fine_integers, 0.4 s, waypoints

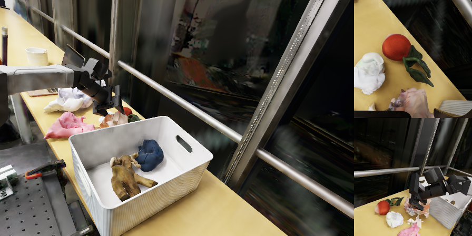R 576 272 121, 72 20 -67, 63 -59 50, 72. Camera 281 -387 560, 62 62 -49, 77 -60 22
57616,27232,12092,23683,13156,11748,7158

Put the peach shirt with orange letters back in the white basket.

57848,27446,9973,23723,13427,11388,7137
